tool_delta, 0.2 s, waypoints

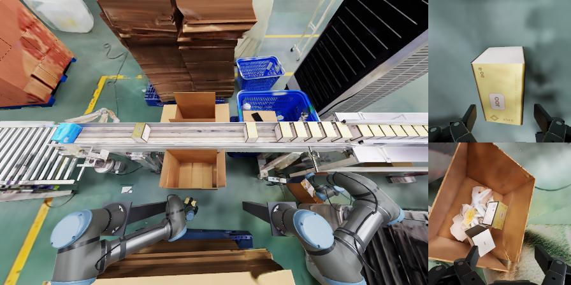R 1084 1279 40, 42 91 -4, 74 -37 -56, 87. L -312 1560 -80, -25 92 31, -43 18 -88, 87. Camera 779, -1 92 40, 100 1 0

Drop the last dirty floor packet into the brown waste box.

R500500500500500500499 L501500508500500500501
